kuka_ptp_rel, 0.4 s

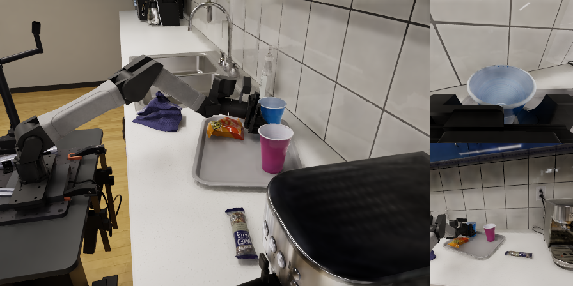R joints 19 163 122 27 38 8, 688 132 31, 93 -33 -18, -33 -94 0, 66. Camera 269 -740 524, 22 84 -50, 97 -26 0

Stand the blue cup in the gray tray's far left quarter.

PTP_REL {A1 0.04, A2 -0.26, A3 -0.37, A4 0.17, A5 0.05, A6 0.02}
GRIP(67.2)
